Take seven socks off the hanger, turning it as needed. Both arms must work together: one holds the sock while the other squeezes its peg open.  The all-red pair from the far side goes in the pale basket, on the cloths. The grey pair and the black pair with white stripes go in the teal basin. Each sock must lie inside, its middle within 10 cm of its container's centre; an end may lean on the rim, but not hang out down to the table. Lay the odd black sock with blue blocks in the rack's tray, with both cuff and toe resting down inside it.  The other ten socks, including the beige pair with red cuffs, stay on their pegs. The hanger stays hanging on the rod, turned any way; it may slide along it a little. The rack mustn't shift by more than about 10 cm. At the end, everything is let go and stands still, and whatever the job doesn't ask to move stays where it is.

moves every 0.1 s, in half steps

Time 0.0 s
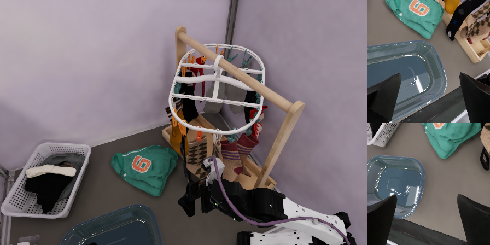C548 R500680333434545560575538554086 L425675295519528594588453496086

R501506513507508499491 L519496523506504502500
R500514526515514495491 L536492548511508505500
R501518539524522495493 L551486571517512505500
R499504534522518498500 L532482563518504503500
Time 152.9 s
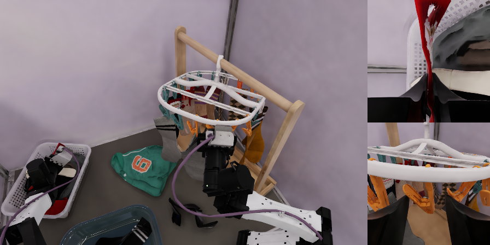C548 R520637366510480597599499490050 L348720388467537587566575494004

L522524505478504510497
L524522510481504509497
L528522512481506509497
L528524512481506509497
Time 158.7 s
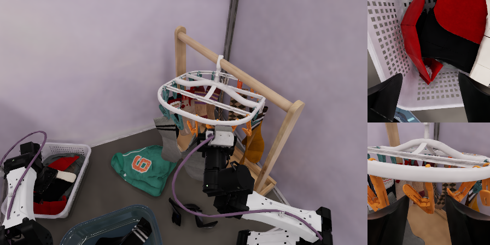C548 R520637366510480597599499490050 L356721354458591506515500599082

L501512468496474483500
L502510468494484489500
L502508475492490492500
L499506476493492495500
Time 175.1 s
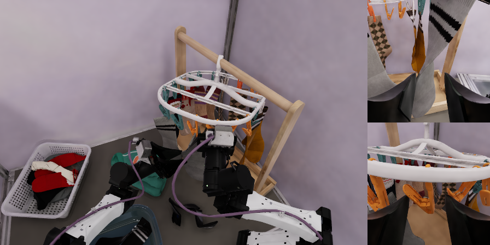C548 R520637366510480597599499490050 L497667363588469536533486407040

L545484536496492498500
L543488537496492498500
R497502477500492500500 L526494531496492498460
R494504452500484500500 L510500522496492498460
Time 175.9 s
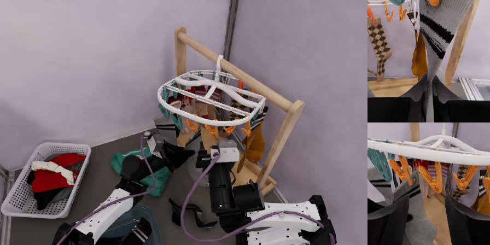C548 R516637354493479598600501507050 L504667367588470537534486407004

R489536489493500497500 L507556531499494497497
R478542491492498494500 L510566532499494497497
R482532492493498495500 L505544524
R485522494 L516522509503492497497
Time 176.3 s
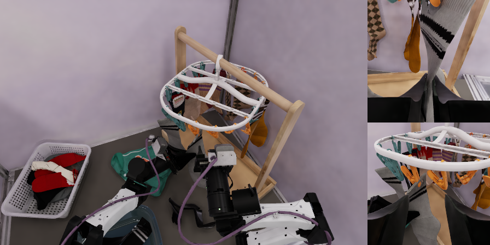C548 R514641353493482598600502507050 L506677371588472539536483408004

R490514498 L526502496506492496497
R493512497 L532494490506490496497
R493510497500498494500 L533498488503490497497
R493510497500498494500 L526500496503490497497
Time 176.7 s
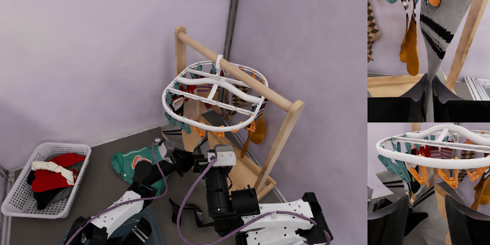C548 R514641353493483598600503507050 L511676369587470540537485408004

R492510499500498494500 L514504502501490498497
R496504498 L511504505500490500497
L511506505498490499497
L514506504498492499497
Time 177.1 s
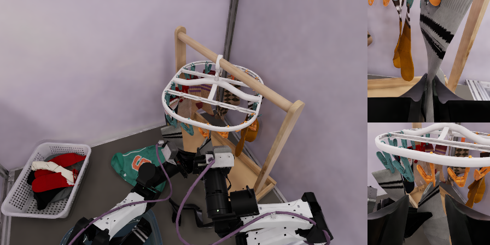C548 R513643353493483598600501508050 L514676368585469542540486409004

L514508502498492499497
L507508505497494501497
L501510507
L499510508
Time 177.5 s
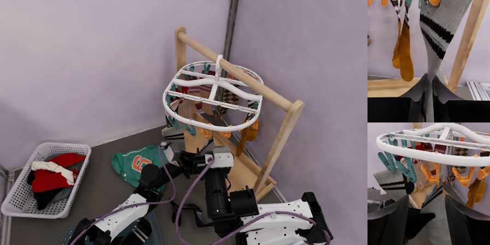C548 R513643353492483598600500508050 L516676368584469543541487410004

L497510507
L497508507
L497508507
L498508506
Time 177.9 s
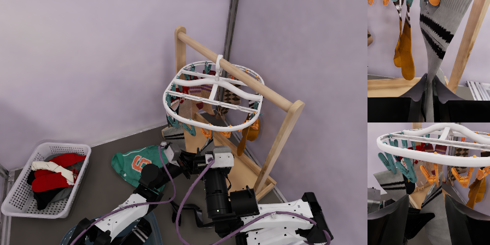C548 R513643353492483598600500508050 L516676368584469544542487410004

L498508506
L498506504
L498506504
L499506502
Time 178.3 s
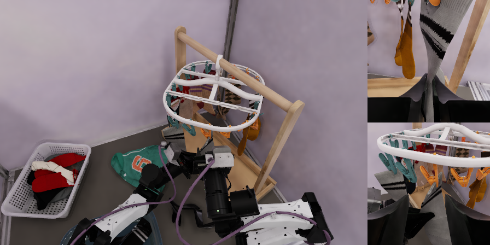C548 R513643353492483598600500508050 L516676368584469545543486411004

L499504502
L499504502
L499504502
hold
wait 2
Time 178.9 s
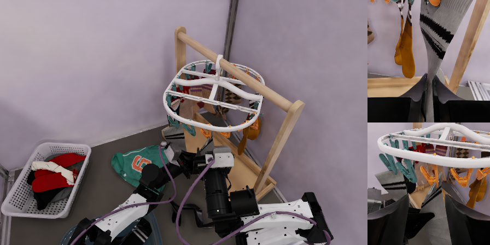C548 R513643353492483598600500508050 L516677369584469545543486411004

hold
hold
hold
R495506526502512501500
R494512552504522500500
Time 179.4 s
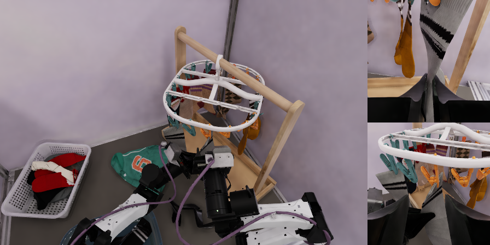C548 R513643354494483598600501506050 L516677369584469545543486411004

R490514572506528500500
R485514572507526499500
R478506552506514500500
R484496543507504503500
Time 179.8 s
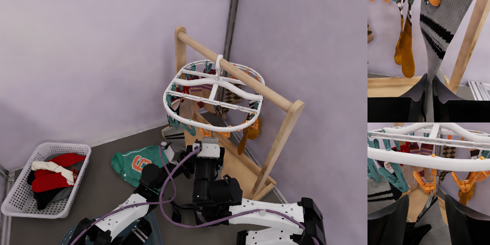C548 R513647364509482598599496490050 L516677369584469545543486411004

R493488538506500507500
R499482539505500509500
R503478529505500509500
R502474522504498510500
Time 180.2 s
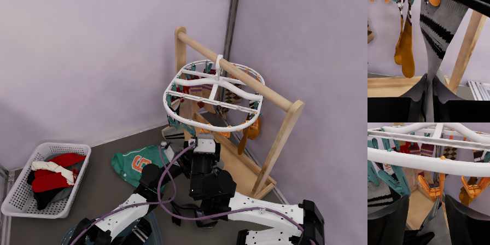C548 R511649369509482598599494490050 L516677369584470545543486411004

R504474521504498510500
R508474523506498511500
R510474524506498511500
R509474521506498511500
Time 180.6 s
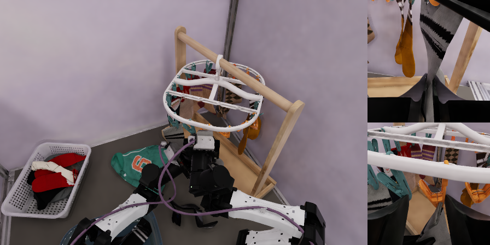C548 R511649372509482598599494490050 L516677369584470545543486411004

R508472516506498511500
R508470512505498513460
R508470508505500513460
R503470503505498513470 L504500495
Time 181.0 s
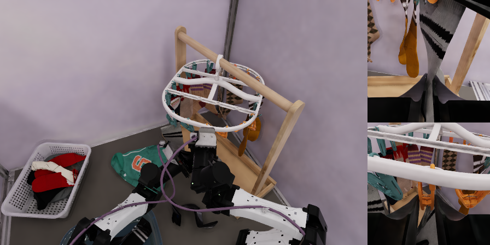C548 R513649374510482598599493489019 L515678370583471547545485412004

R497472501505496513490 L512496488
R499474502505498513491 L510490487
R504476502504500512491 L507486488503502497497
R504478502504500510490 L503486493
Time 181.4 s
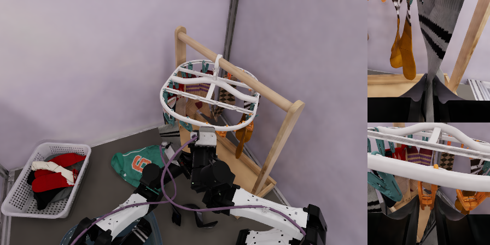C548 R512647374508480598600496491018 L516679369584471546543484411004

R506486502502502510490 L497486497
R506492500501504507490 L494486500
R508498501500504506490 L494486500
R509498499500504504490 L494486500
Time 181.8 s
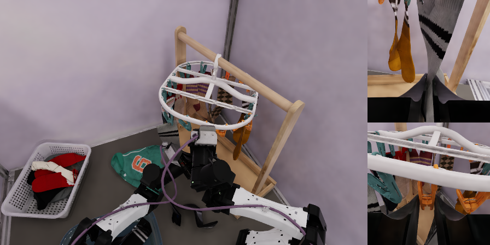C548 R511645374507479598600497492018 L516679369584471546543485411004

R509498499 L496488500
R507500499 L496490500
R507500499 L496490500
R507498499 L496492500
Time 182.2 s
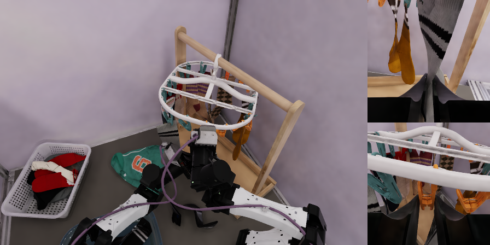C548 R511645374507479598600498492018 L516678369584470545543485411004

R507500499 L496494500
R507500499 L496494500
R507500499 L496496500
R504502500 L497496501
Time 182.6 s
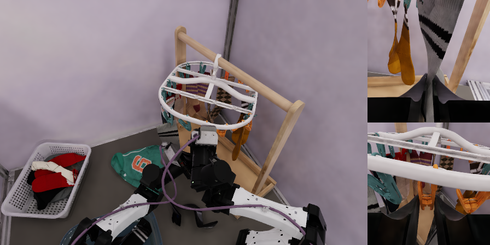C548 R511645374507479597600499492018 L516678369584470545543485411004

R504502500 L497496501
R504502500 L497496501
R504504500 L497496501
R504504500 L497496501
R504504500 L497496501
R504504500 L497496501
R503504499 L497496501
R503504499 L487510495
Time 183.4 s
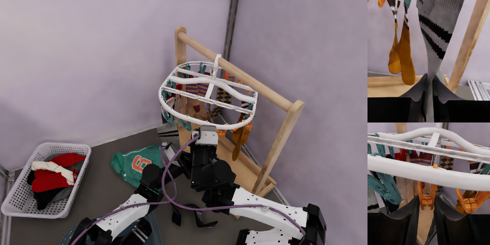C548 R512645374508479597600499492018 L516678368584470545543485411004

R503502499 L478522491
R503504499 L457514478504494502497
L441494471507490505497
R502490494497500501514 L426466465510484506497
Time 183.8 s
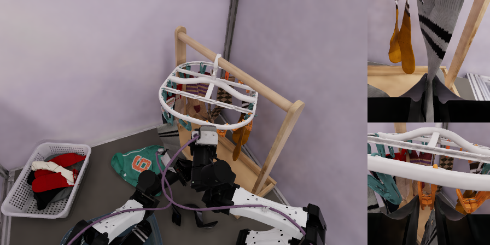C548 R512645374508479597600499491019 L511683364584474548545483412004

R502476490 L420440464517480507497
R500476489500500500496 L443448476516484504497
R487460490504492495500 L446472479511484509497
R477458488506488492500 L442502482505480513497
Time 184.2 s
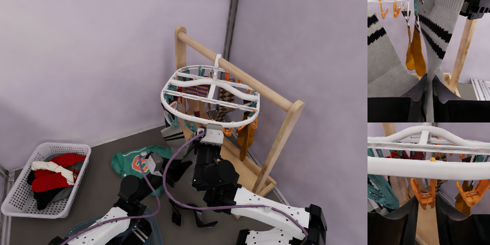C548 R516644372516483597599502485021 L500670358580469551551491415004

R473458491506488492506 L449526487498482514497
R474454489506488492518 L438520483499480513497
R473458491505488489517 L432514480502478512497
R467460491506486485509 L433524479499480513497
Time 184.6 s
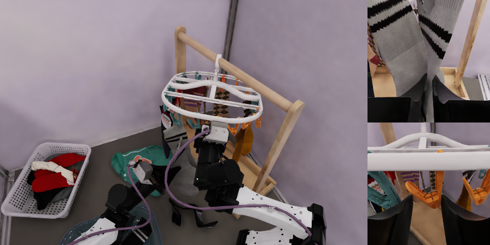C548 R518639370517483597598507484038 L490670353576471558559494420004

R464460492507486483512 L429528479500478511497
R462460493506486481512 L427530478498478510497
R462460493506486481508 L427540478496478509497
R459468479508480482500 L426536475496478509497
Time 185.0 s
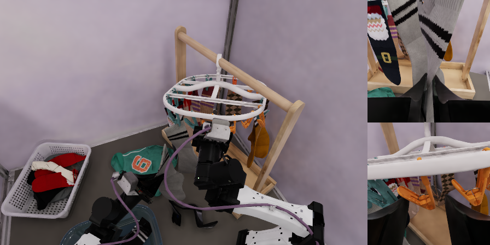C548 R517635368517484597598508484049 L478671347570472566567496426004

R459476463508474482500 L424532475498478510497
R458482456510470480500 L428534476498478510497
R466486451510468480500 L426536475496478509497
R469492450510470480500 L424540475494478508497
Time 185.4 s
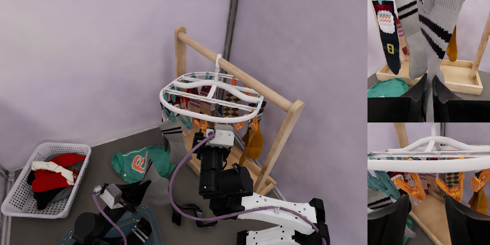C548 R515634361507485599599509495049 L466671340563471572575498434004

R466494451511470479500 L426542475494478510497
R462494451514472478500 L426542475494478510497
R463494450514472476500 L426540475492480510497
R465490449516474478500 L427544478491480511497
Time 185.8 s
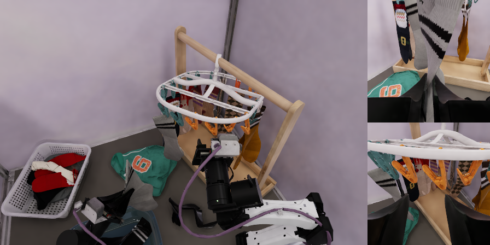C548 R513635353494487599599510508049 L453671333554469578582500443004

R472486464517482479500 L425546477489480511497
R475484481519490480500 L428548476489480511497
R479486493520496478500 L430552475486482512497
R474484495520496478500 L430554475485482511497
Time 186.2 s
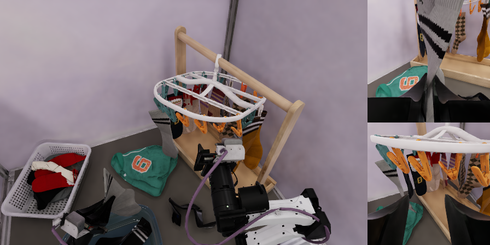C548 R514635351490488599599512512049 L439671327544468584589502454004

R470484494521494476500 L433554474483484510497
R467482495523494477500 L436556476483486510497
R467482495522494479500 L436558476481488509497
R472480495520494482500 L436560477479490509497
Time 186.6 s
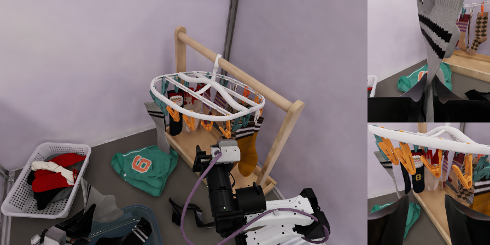C548 R512636350489487598599505512049 L426671320533467588594505467004

R480478496518494488500 L438562476478492506497
R490478498515496495500 L441560475479494504497
R497482501511498500500 L444558474478496500497
R502488501506498502500 L449554477479498498497
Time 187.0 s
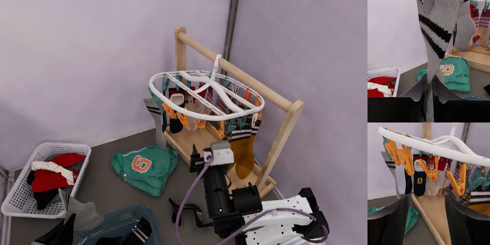C548 R510634350485481597599499515049 L412673313522467592598510480004

R502494501 L470552488478504495497
R504498502 L480546492481508494497
R506500500498500506500 L485540494483508493497
R506500500497500507500 L479536493485506494497
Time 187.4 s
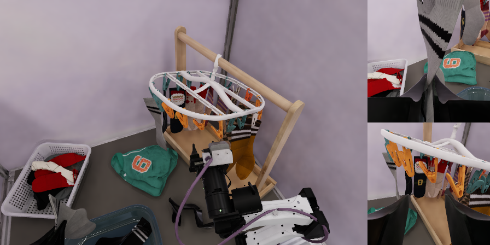C548 R509633350485479597599497515049 L406676310518471594598509484004

R506502500498500506500 L479528493489504495497
R504502502498500506500 L487522495491506496497
L490522498491506496497
L489522500490506494497
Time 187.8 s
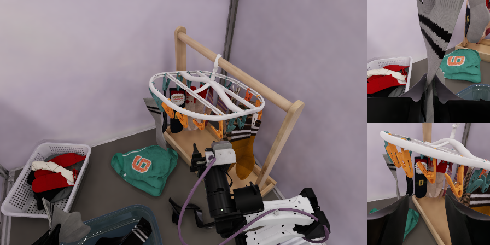C548 R510633350485479597599500515049 L403676308516471594599510486004

L487522499490506494497
L483524499490504494497
L484526502490504492497
L489526506489506491497
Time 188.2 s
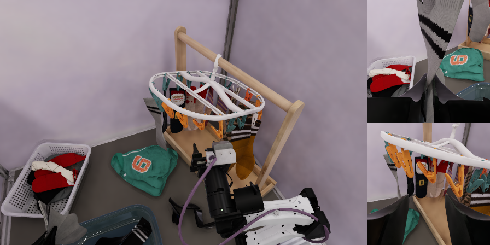C548 R510633350485479597599501516049 L401676306515471594599512487004

L494526510489506489497
L494524510489506489497
L491524511489504489497
L491524511489504489497
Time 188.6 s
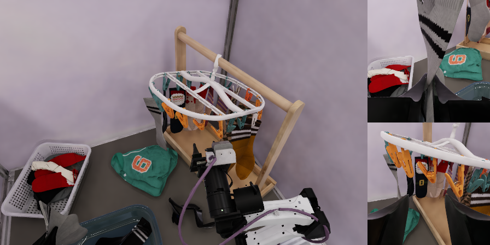C548 R510633350485479597599501516049 L401677307517471594598511486004

L492524510489502489497
L495516507494502493497
L499510502
L499508502
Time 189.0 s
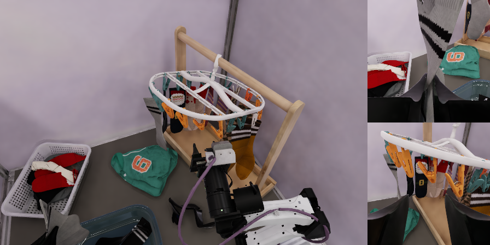C548 R510633350485479597599500516049 L401679308517474595599507485004

hold
hold
hold
L506528500492500508497
L515558500488500514497
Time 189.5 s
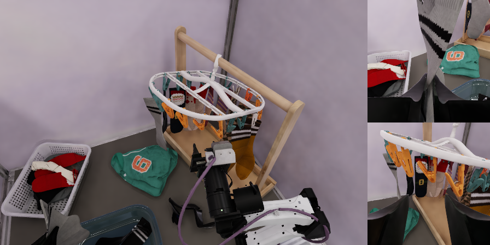C548 R510633350485480597599500515049 L401681308516475595599507485004

L515564500485500515497
L523578503482502518497
L522584505477500523497
L520582504476500520497
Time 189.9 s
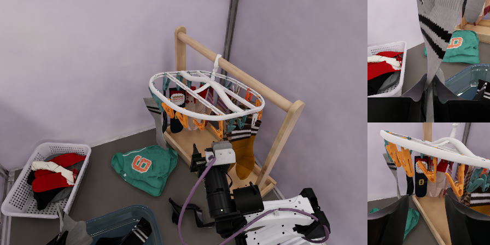C548 R510633350485480597599500515049 L406690307522484596597514480004

L523584503471496527497
L524590504466494534497
L533590503461494540497
L535580499461492547497
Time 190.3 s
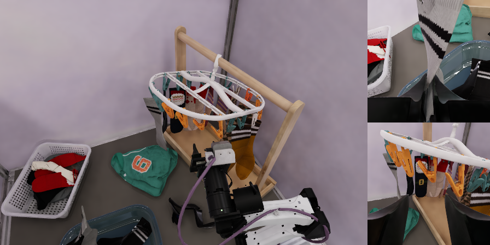C548 R510633350485480597599500515049 L414704308529502596593521471004

L525568497461486551497
L516564498463484556497
L506560500465480557497
L498558504467478558497
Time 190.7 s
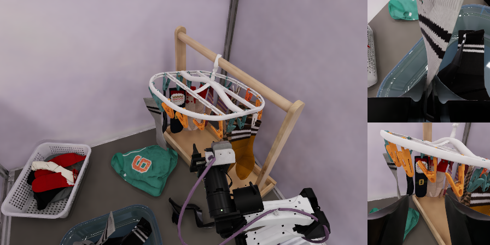C548 R510633350485480597599500515049 L425718307531531590585534459004

L498548506472478556497
L501534509478480554497
L490504513491480537497
L494498515493482532497
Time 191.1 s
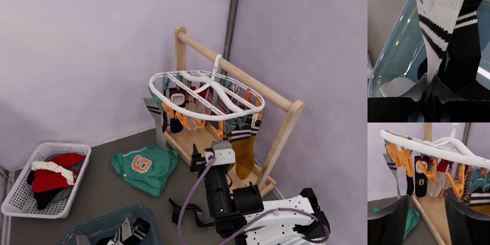C548 R510633350485480597599500515049 L429729306519553583575547453004

L503498514494484526497
L517502511491490522497
L517492511496492514497
L516492509499492508497
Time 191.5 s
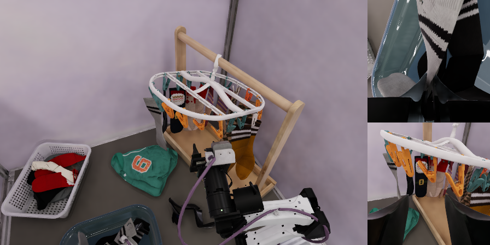C548 R510633350485480597599500515049 L430732307508561579569554452004

L517496505498494506497
L522496505495496507497
L523492507495498507497
L524492506494498504497
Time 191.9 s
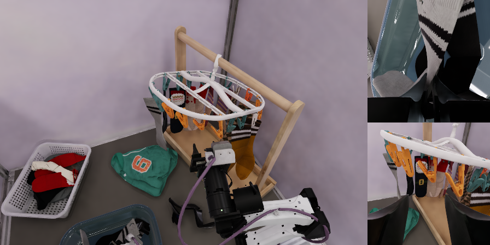C548 R510633350485480597599500515049 L432734308503564577566556451004

L523494501495500502497
L525496502495500502497
L523494501496500500497
L520490504
